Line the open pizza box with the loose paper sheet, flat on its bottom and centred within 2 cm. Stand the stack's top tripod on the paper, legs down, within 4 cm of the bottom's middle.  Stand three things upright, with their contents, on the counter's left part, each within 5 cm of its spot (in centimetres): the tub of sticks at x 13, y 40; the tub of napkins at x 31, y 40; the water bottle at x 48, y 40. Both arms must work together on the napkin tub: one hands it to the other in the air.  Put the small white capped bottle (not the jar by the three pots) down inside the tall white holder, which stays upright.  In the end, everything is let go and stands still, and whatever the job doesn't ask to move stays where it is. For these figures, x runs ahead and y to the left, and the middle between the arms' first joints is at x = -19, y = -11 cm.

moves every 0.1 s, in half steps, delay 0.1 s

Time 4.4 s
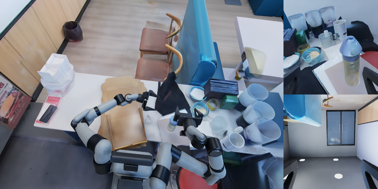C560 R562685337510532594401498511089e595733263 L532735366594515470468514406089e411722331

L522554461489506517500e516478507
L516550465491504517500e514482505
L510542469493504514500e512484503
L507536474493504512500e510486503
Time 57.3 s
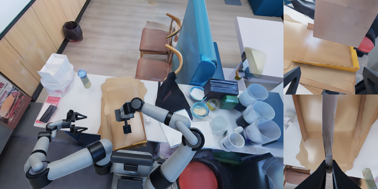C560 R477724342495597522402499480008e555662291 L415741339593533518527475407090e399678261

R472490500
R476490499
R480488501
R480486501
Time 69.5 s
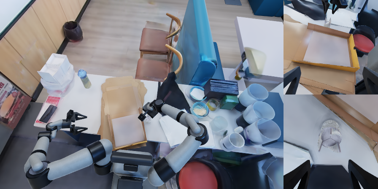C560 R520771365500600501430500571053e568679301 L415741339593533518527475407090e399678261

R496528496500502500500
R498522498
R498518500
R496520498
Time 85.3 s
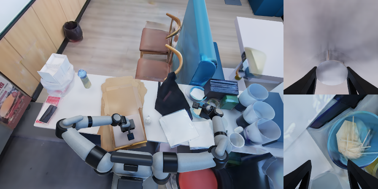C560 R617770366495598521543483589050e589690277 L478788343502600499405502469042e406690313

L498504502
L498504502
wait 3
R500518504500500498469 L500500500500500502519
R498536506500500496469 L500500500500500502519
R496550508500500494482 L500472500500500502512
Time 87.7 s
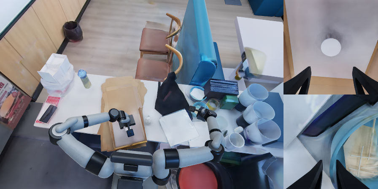C560 R618789368499598518543485589019e590698285 L477769343501600499405501468060e406681303

R498498508 L500494500
R498498506 L504496498
R498498506 L506498496
R498498506 L504498496
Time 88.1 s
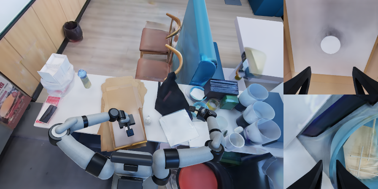C560 R618789368499598518543484589019e590698285 L477768344500600500405500468060e406679302

R498498504 L504498498
hold
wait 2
R500500500500500498495
R500500500500500498495
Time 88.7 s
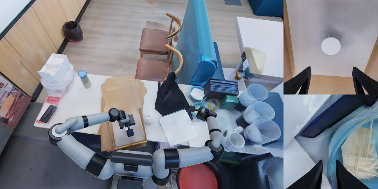C560 R618788369499598519543483589018e590698285 L477768343501600500405500468060e406679302

R500500500500500500494
R500500500500500500495
R502500498500502500495
R502500500500502500495
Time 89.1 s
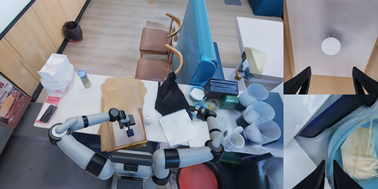C560 R618788369499598519542483589009e590698285 L477768343501600500405500468060e406679302

R498500500500500500495
R500500500500500500495
R500500500500500500495
hold
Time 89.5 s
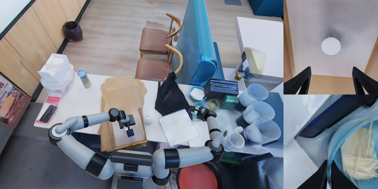C560 R618788369499598519542483589005e590698285 L477768343501600500405500468060e406679302

R500500500500500500507
hold
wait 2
R502486500500498500490 L502494506500502498467
R504472502502496498495 L507490512500504498467
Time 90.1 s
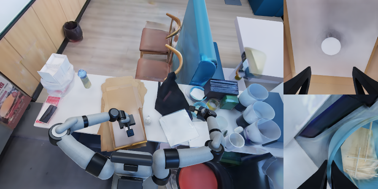C560 R618788369499598519542483589005e589697285 L477768343501600499405500469047e407679303

R502448506502492498496 L507488520500502498480
R502432504502488498496 L511488521500502498500
R482434501502484498496 L511486525500504498500
R460440498502482498496 L514484529500506498500
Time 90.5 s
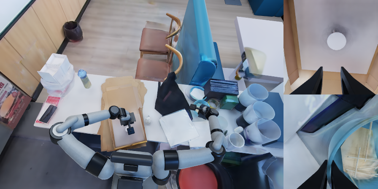C560 R617778370499598521537481591005e589694282 L480765347503600500404503472026e408679304

R440458495500480498496 L514480531500506496500
R437472487498480498496 L516482529498506496500
R437478485498482500496 L514484529498506498500
R439474487498482500496 L514484529498506498500
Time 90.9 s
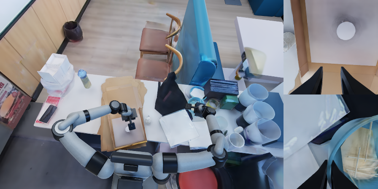C560 R604772369496598522523480595005e588689277 L484760354506600500403506476026e410680308

R439474487498482498496 L514482529498506498500
R439476487498482498496 L514482531500506496500
R437478489498480498496 L516482531500506496500
R439478489498478498496 L516484529498506498500
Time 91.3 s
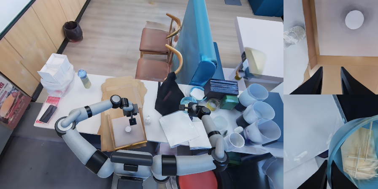C560 R590767368493598521510480597005e587687273 L487756360510600500402509481026e412681312

R435480492498474498496 L516484531498506498500
R436482494498472498496 L516484529500508496500
R432484496496468498496 L514484529500506496500
R432486498496466498496 L514484531498506498500
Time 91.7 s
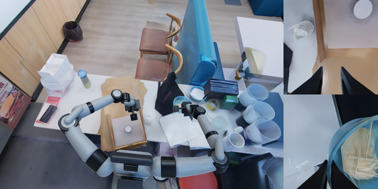C560 R578764367491598519493481598005e586685273 L491751366513599500402512486026e415682317

R426488500498462500496 L516482531498506498500
R426488502498460500496 L516484531500506498500
R428486504498458498496 L516484529500506496500
R428484508500458498496 L516484531498506496500
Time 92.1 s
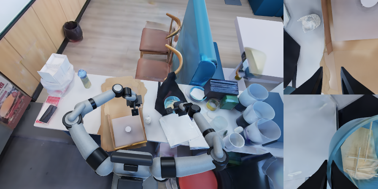C560 R564762367486598514469482593005e585685276 L495747372515599499402515491026e418684321

R426488504500458498496 L514484531498506498500
R428488504498458498496 L516484529498508498500
R428490504498458498496 L509494516
R428490506498458498496 L502502506
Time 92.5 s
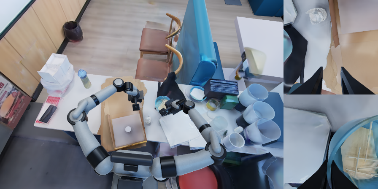C560 R549759368482598510443481580005e584685282 L498742378518598498402518496026e421685325

R438494501498462498496 L496506500
R448494503498468498496 L496506500
R460494504500476498496 L496506500
R480498503500486496496 L496506500
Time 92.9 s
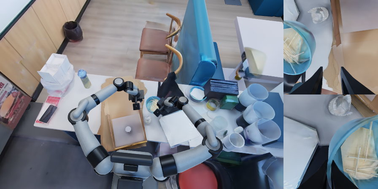C560 R537758369480598505427482566005e583686288 L498743378518598498402517496026e422686325

R484500501498488496496 L496504500
R484498501498486498496
R480496501500486498496
R486498501500490498496
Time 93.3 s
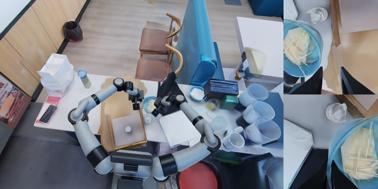C560 R533757369480598503422482561005e582686291 L498743378517598498402517496026e422686326

R490498501500490498496
R490498503500490498496
R492500502500492496496 Le504492496
R492500500500492496496 Le504490496
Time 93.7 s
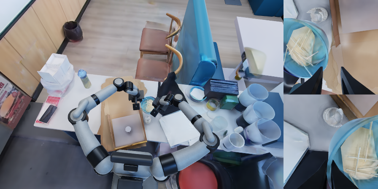C560 R531757369480598502419482557005e581687293 L497743378517599497402517496026e422686325

R492498500500492498496
R496498502 L506494500
L504498500
R504500500
